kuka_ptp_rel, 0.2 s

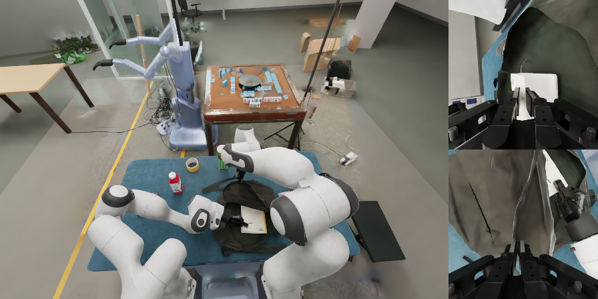R joints 15 0 2 -129 7 117 91, 440 -99 220, -23 5 -97, -80 56 22, 4. L joints 53 75 -53 -155 36 176 125, 249 -104 52, -27 -83 -48, 9 48 -87, 8. Camera -107 -6 1134, 65 -1 -76, -5 -100 -3

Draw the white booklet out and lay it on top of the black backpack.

R: GRIP(0.2)
L: PTP_REL {A1 3.18, A2 3.09, A3 -0.89, A4 0.54, A5 -0.79, A6 -3.63, A7 0.29}
L: GRIP(0.2)
